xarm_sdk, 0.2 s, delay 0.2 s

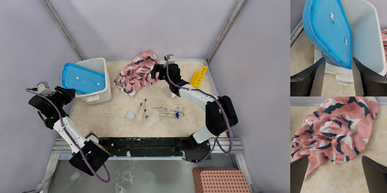R 442 -89 214, 88 37 -29, 28 -91 -30, 89. L 268 444 257, 95 17 -25, 27 -86 43, 44. Camera -108 -23 859, 48 3 -87, 0 -100 -3
right.set_servo_cartesian([442.5, -89.3, 214.0, -134.0, -65.6, -26.1])
right.set_gripper_position(850)
left.set_servo_cartesian([268.0, 443.8, 256.8, 120.1, -60.0, 73.5])
left.set_gripper_position(417)

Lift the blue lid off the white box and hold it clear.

right.set_servo_cartesian([442.5, -89.3, 214.3, -133.9, -65.6, -26.2])
left.set_servo_cartesian([262.1, 478.1, 236.2, 91.1, -58.4, 98.6])
left.set_gripper_position(426)
